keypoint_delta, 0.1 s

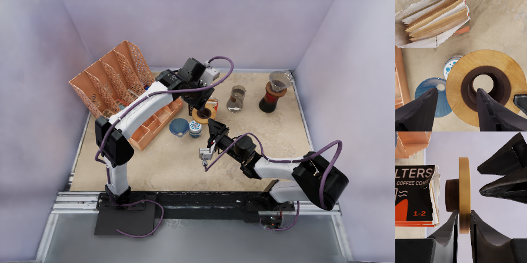R 58 752 462, -76 3 64, 0 -100 5, 12. L 14 715 536, 41 79 45, 74 0 -67, 45. Camera 955, 1 87 49, 100 -1 0

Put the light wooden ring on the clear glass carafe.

R506500506499488499499512498 L471482512499505491492506497
